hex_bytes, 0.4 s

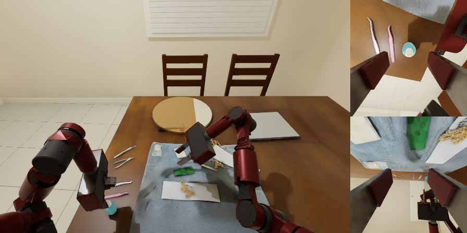R 15 564 450, -70 71 -9, 13 0 -99, 56. L -244 560 282, 2 100 -2, 21 -2 -98, 61. Base. Camera 662, -1 61 79, 100 1 0

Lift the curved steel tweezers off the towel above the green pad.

8AD8207FF7F68E98B4652800800800800800800592800800800
